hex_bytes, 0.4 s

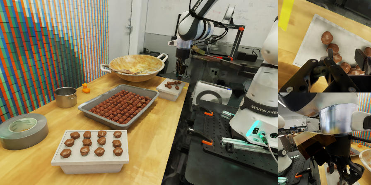R 262 298 880, 4 100 -2, 0 -2 -100, 40. Camera 414, 4 43 90, 100 -9 0

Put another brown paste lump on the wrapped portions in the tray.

89378983C7FB7FC7E1867
